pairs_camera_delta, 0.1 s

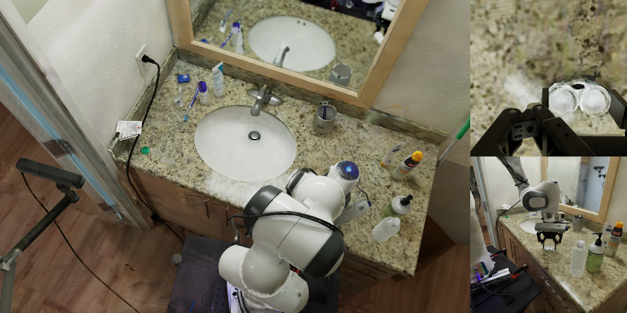R 325 196 1416, 0 45 89, -90 39 -20, 62. Camera 1371, 0 -45 -89

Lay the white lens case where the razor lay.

position x=+2 y=+2 z=+6 rotation rx=+0.2 ry=+0.2 rz=-0.1 grip=-41
